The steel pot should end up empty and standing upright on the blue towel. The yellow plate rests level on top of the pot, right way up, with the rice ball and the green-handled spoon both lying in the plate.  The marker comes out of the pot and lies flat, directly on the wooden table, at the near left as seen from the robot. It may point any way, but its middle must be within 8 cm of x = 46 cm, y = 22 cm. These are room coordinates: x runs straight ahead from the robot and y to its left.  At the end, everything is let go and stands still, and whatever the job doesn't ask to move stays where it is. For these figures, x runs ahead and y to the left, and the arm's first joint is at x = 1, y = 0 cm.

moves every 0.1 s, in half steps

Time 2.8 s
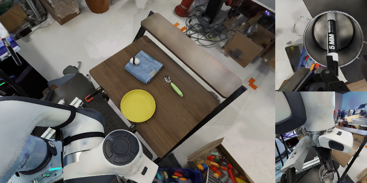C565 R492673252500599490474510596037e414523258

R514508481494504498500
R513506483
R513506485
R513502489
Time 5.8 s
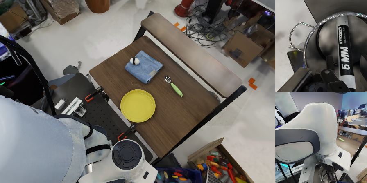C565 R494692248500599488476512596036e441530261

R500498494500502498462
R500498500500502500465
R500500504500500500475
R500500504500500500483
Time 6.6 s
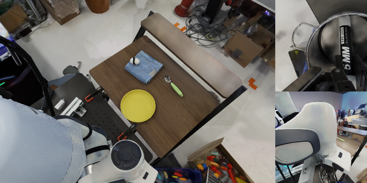C565 R494691248501599487477513596016e440529261

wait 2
R498486500
R500472500
R500434502
R502398502
R500378504
R494372506
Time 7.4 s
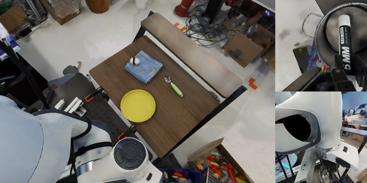C565 R497682247501599486479514597016e430526260

R487392509
R481414511
R479444512504496502490
R479468510504496504490
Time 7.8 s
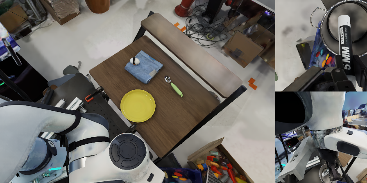C565 R497671247502599486479514597016e416523258

R481482509504496504490
R483488507502496504490
R485488507502496504490
R488488505502496504490
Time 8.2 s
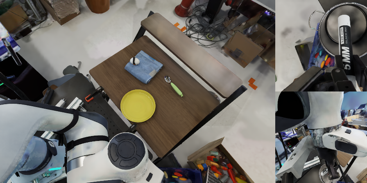C565 R496670247501599487479513597016e414523258

R490488505
R494490502
R496494500
R498496498
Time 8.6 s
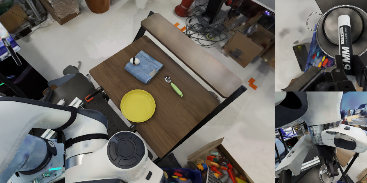C565 R495669248500599488477512597016e411523258

R498500496
R500502496
R500502496
hold
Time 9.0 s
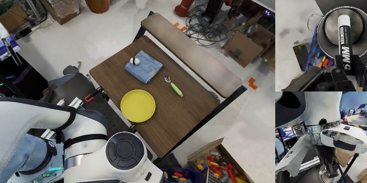C565 R494669248500599488477512597016e411523258

hold
hold
R497504516500500502490
R494506532500500506490
R485508559499502510490
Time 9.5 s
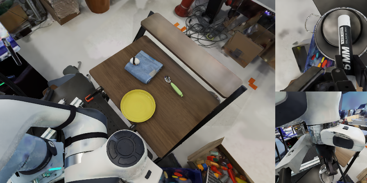C565 R494669250499599488476512596016e411523259

R480512581501506512490
R479512593501508514490
R479512597499510514490
R479514595499510514490
